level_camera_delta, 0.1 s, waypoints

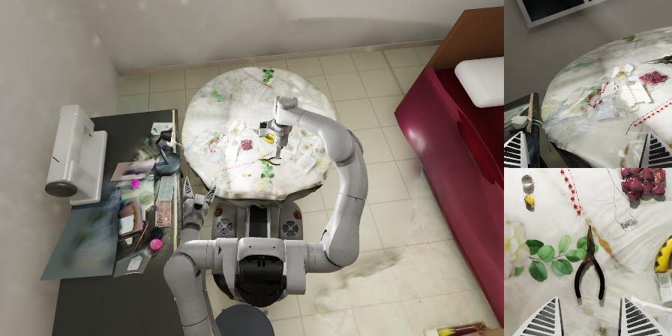R 124 1198 713, 0 100 0, 10 0 100, 61. L -226 1178 535, 2 35 94, 94 31 -14, 119. Camera 1300, 0 89 46, 100 0 0

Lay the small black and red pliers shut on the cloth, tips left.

done
